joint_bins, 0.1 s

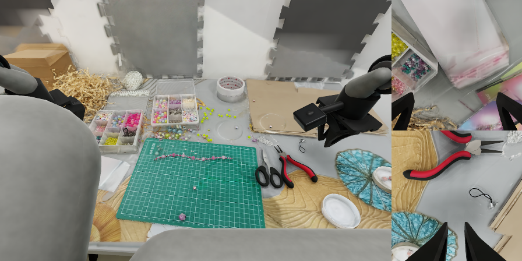R joints -57 96 -55 -145 -2 26 -74, 362 -243 69, 0 -1 -100, 97 23 0, 18. L joints -33 115 -29 -124 -2 -35 -65, 366 372 74, -1 0 -100, -76 65 1, 89. Torso joints 400. Base. Camera 66 61 404, 70 0 -72, 0 -100 1

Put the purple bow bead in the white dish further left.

128 104 129 128 119 157 118 51 128 128 128 128 128 128 128 252 128 128 128 128
